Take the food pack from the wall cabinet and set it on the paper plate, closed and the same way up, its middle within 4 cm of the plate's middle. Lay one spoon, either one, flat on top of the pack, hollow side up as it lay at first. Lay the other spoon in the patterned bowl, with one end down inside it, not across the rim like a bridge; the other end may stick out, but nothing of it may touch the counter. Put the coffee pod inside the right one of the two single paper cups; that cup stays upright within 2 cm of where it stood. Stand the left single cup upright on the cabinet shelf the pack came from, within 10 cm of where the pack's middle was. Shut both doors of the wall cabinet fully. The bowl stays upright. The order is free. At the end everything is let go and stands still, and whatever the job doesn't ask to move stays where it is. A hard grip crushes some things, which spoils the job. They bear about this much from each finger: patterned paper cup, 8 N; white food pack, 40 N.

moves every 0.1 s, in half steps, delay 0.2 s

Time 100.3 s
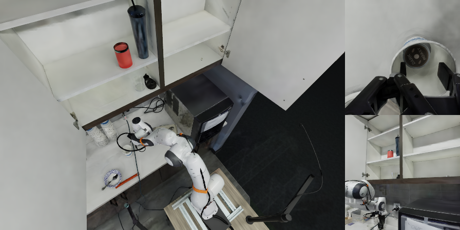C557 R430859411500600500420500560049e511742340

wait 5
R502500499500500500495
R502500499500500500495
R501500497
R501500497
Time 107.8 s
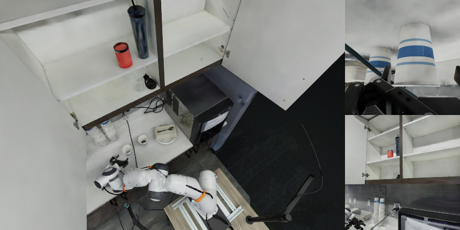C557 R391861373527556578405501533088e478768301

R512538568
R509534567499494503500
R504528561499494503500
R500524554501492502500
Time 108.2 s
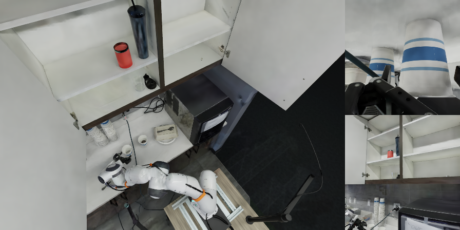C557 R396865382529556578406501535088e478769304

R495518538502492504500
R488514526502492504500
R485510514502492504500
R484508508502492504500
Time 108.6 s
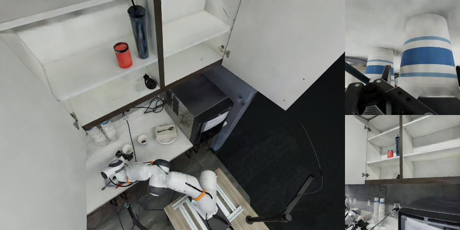C557 R399868389530556577406502535088e478769307

R484508508502492504500
R484508508504492503500
R484508508504494503500
R488508508
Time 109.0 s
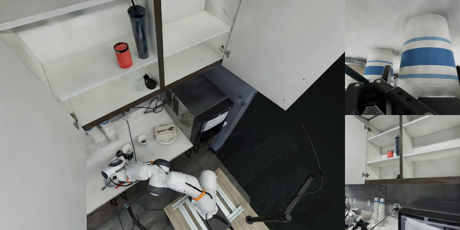C557 R399868389529557577406501534088e479769308

R492506506
R494504505
R495502503501500502493
R496500500501500502493
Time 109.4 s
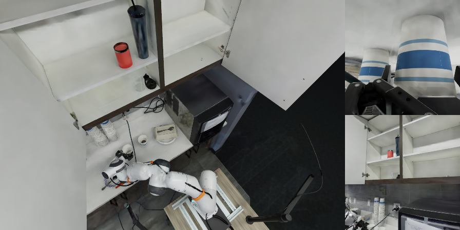C557 R397869390527556578405501532088e478770308

R496498500501500502495
hold
hold
hold
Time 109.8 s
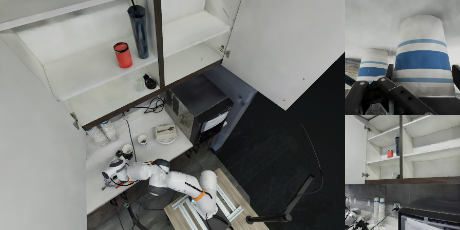C557 R397869391526556579405500531080e478770308

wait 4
R502490499
R502480499
R501470497
R503460496
R503454492
R505452488
R509460487
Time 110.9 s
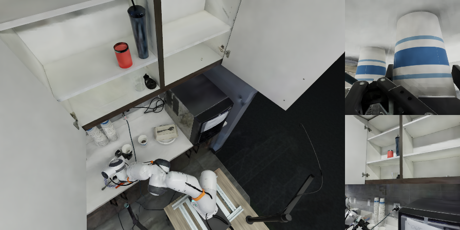C557 R396867391525556579405499531081e479770308

R513472487497502495500
R519480488496502493500
R521486489498502492500
R521486489498502492500
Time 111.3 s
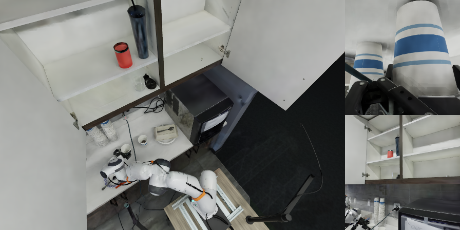C557 R394863391524556579405497531081e479768308

R521486489498502492500
R519488488496502493500
R515490490
R512494492
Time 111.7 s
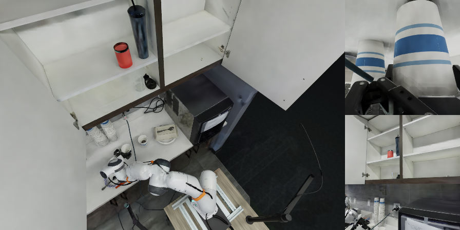C557 R395863390525555579405498531081e479767308

R506498495
R503502496
R501504497
R500504500
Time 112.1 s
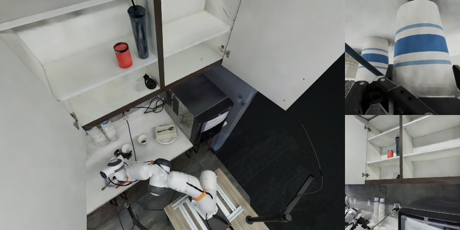C557 R397861389527556578405501532081e480765307

R498504501
R496502502
R496502502
R496502502
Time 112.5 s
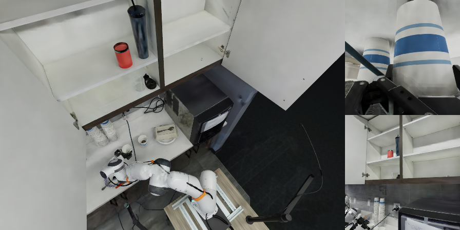C557 R397861389527556578405501532081e480764307

R496502502
R496502502
R496502502
R496502502
R496502502
R496502502
R496502502
R496502502
R495478503
R491454504
R496416504503498501500
R503384505502496499500
R520354504503494496500
R536338500502494495500
R552332496502492495500
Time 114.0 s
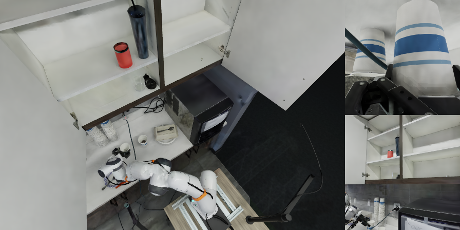C557 R394849390525556579405498531081e482759307

R563332496504492494500
R569334495504490494500
R571338494505490493500
R571340494505490493500
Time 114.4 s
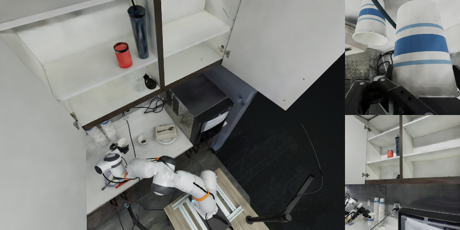C557 R396828391523556580404498529081e488747305

R571342494505490493500
R568342493505490493500
R565342492505490493500
R561342492505488493500
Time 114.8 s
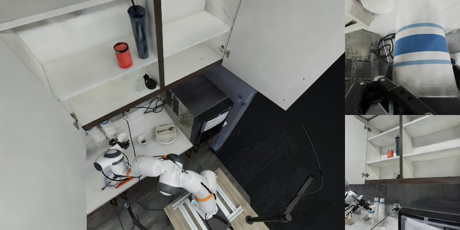C557 R402805391520555581403498526081e498733303

R558344491505488493500
R555344488505488493500
R552344487505488493500
R547346486505486493500
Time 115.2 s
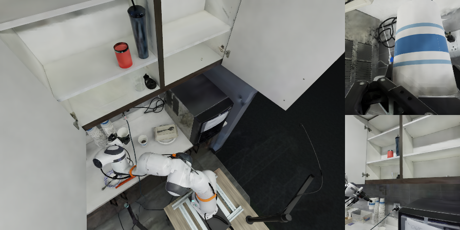C557 R408781390517554583402498522081e509723301

R541346484506486495500
R536346482506486495500
R533344481506486495500
R526340480506486495500
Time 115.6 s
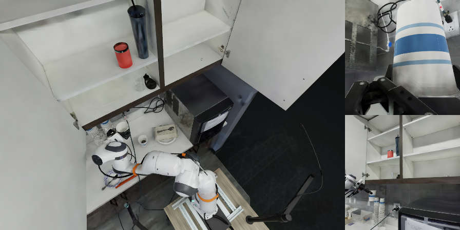C557 R413755388512553584401498515081e520717299

R521338479506486495500
R516340479506486495500
R513340478506486495500
R509342487506484495500
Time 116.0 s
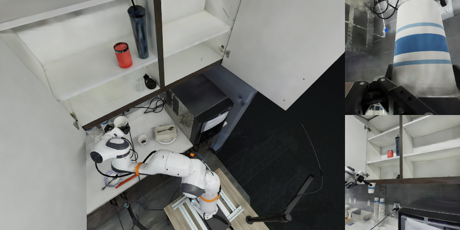C557 R415735386506552585400498509081e526714298

R504342496506484495500
R495350521504484496500
R486358543504482496500
R474398569503484496500
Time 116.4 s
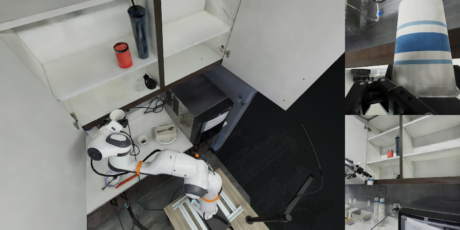C557 R416711383499550587400498500081e528713298

R462432590503486496500
R451458598504488496500
R445478606505488497500
R444486606505490497500
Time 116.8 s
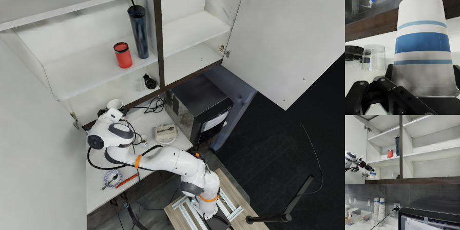C557 R416695390492550586400499492081e524715300

R446488603506490499500
R452490596506490499500
R456490587507490501500
R461492573507492501500
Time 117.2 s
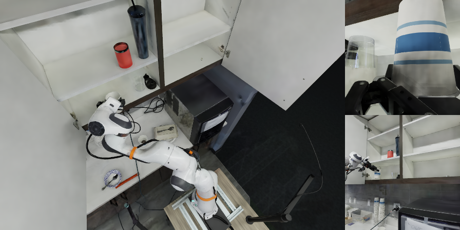C557 R411695404489550586401500488081e515721307

R470490555507492501500
R475498539507494501500
R480506528507494501500
R484510521504496500500
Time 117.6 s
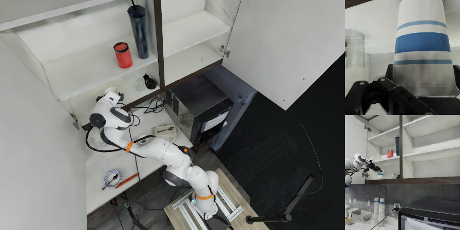C557 R407696414487549586401500485081e508727313

R491508518e504498503
R494510514
R496514513
R496518511
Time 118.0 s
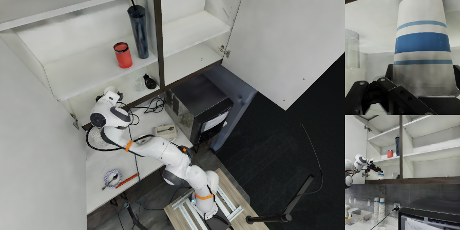C557 R405697415486549586401500484081e507728314

R498520510
R503516505
R506510504
R508504503
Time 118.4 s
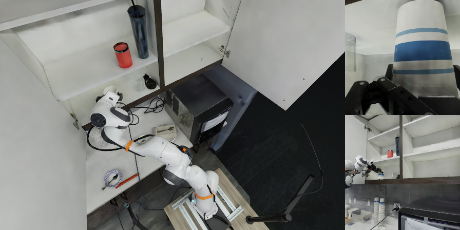C557 R404700417485549586402501483081e507728314

R509500500
R507498501
R507498501
R505498502504500500507
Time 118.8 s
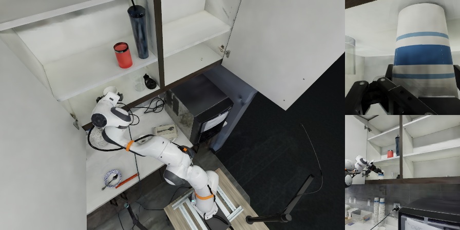C557 R404701417485549586402500482081e508727313

R505502502504500498507
R504502503502500499505
hold
hold
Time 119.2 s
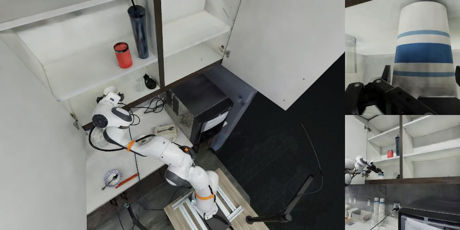C557 R405700417484548587402500482088e510725313

hold
hold
hold
hold
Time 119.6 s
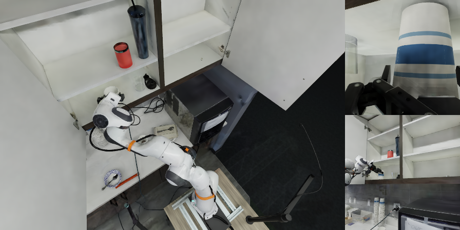C557 R405700417485548587402500482088e511724312

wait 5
R503500474
R507502447
R512508420
R520516401
R529520405
R532540408488498499500
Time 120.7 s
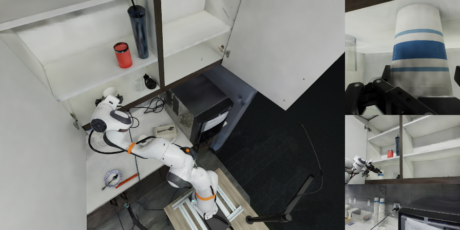C557 R403699409484545588402500482088e514722308

R533558410485496501500
R531568415482496500500
R523582421480494501500
R515590428478490504500
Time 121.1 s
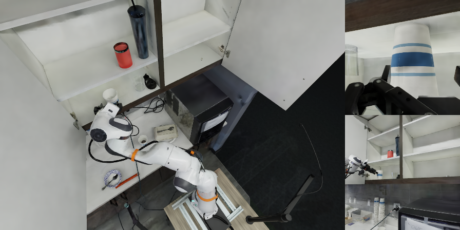C557 R404702399481548586402497480088e521717303

R507600434476488505500
R507582447478490504500
R500584451476488505500
R491586451475488508500
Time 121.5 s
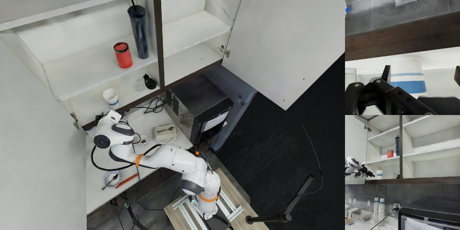C557 R404713390478554581403494477088e528713301

R483594448471486510500
R487576457477488507500
R482576460477488507500
R477576462475488508500
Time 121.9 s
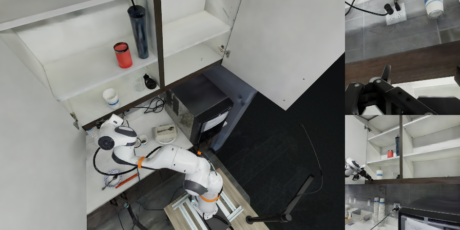C557 R401725384471562573405488472088e531712300

R469586460473486509500
R476570470479490506500
R470570472479488506500
R462572472477488507500
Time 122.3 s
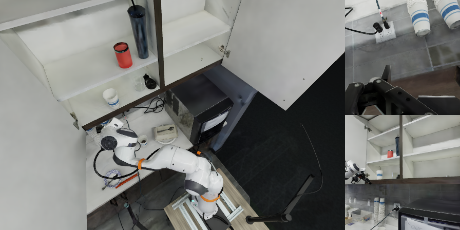C557 R396734380465567565407482469088e532712300

R450580471474486506500
R460566478479488504500
R455568478479486504500
R450570476478486504500
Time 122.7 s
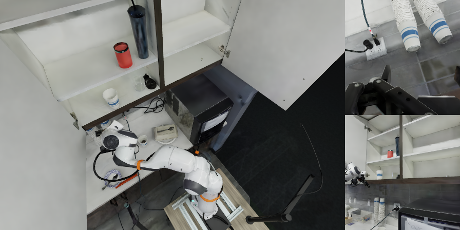C557 R391743376459572557409474467088e530713300

R444578472476484505500
R455564478480486505500
R453566479480486505500
R450568476479486506500
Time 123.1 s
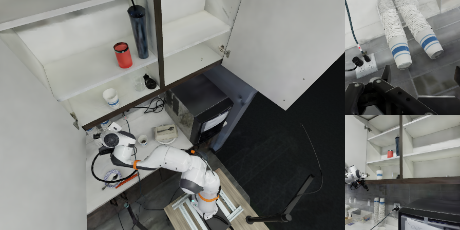C557 R384753373454575547412468465088e526714302

R445576471477484507500
R455562478480486505500
R453566479480486505500
R448566477479486506500
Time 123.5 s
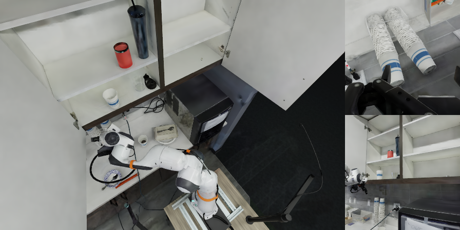C557 R377762369449578537415462463088e521716303

R442572473475484508500
R449558479481486507500
R445558479479486508500
R441558476479486511500
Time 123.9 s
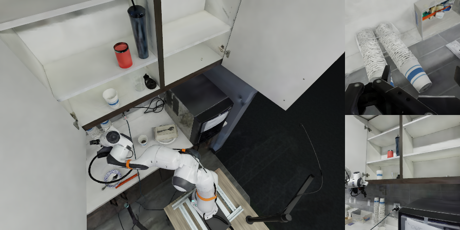C557 R371772366445579526418456463088e517719306

R433564469475484513500
R444550477479486511500
R440550474476484514500
R436550470472482516500
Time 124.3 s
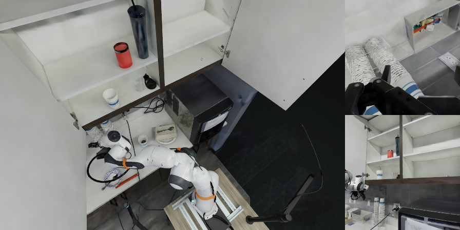C557 R364781362440579515423449463088e512723309

R434546466471482519500
R428548460469480522500
R425546453465480529500
R439530463471484523500
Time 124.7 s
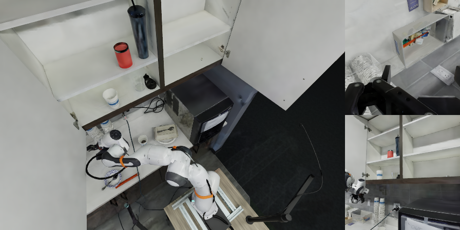C557 R357789357435576501429439465088e507728313

R443520462470484526500
R442510455466482530500
R443496444462480537500
R444490441461482542500
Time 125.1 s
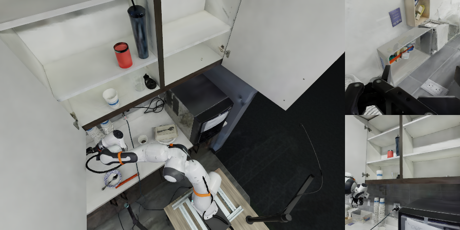C557 R349796350427566483440426470088e504734321

R449478443462482544500
R453470443460484545500
R460456442461486547500
R464446442462486548500
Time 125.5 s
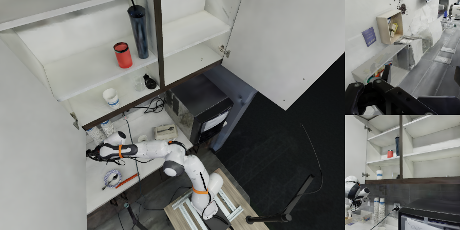C557 R343796342420550467455413479088e503739328

R470434441462488548500
R477424440462488550500
R483414439462488550500
R489406438462488553500
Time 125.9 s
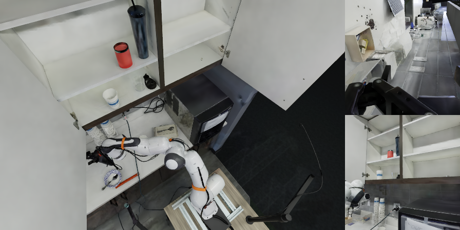C557 R339790332414522454478403495088e503747337

R496398439462488553500
R502392441462490553500
R504386442462492553500
R509382442462492555500
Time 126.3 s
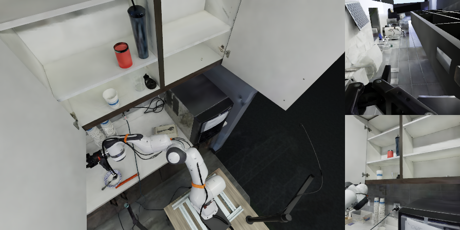C557 R338780324414498449497400509088e504753343

R513382440462492555500
R516382443462494555500
R517382445462494553500
R517380449462494553500
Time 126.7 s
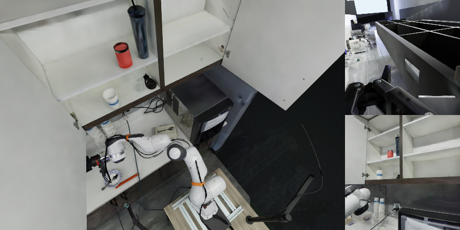C557 R339766314421470447519405525088e504761347

R515380450462496553500
R511380450460496554500
R509382451459496552500
R507384452459498552500
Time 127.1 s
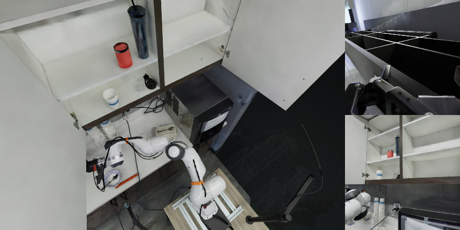C557 R342751304433444451538417541088e500769347

R509384455459498552500
R513382458458498550500
R525382465462498546500
R538382474466500539500
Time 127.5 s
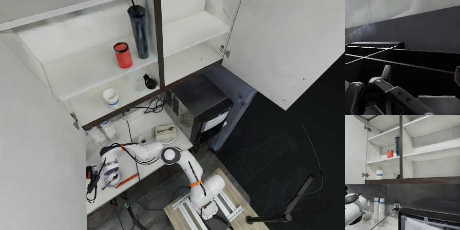C557 R344736294451423459554437556088e493777341

R549398491474502529500
R556412505481502521500e508472507
R546438515487502513500e513470513
R534458514494502510500
